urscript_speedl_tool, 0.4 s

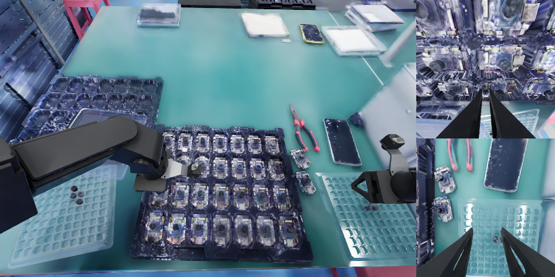R 399 453 170, -4 94 35, 100 2 6, 51. L -113 489 187, -4 100 1, -4 1 -100, 12. Camera 518, 2 83 56, 100 -3 0

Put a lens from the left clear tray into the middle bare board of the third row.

speedl(in_tool([0.000, 0.000, 0.000, 0.00, 0.00, 0.00]), a=5) # right
rq_move(123) # right
speedl(in_tool([-0.003, -0.003, -0.021, 0.00, 0.00, 0.00]), a=5) # left
rq_move(238) # left
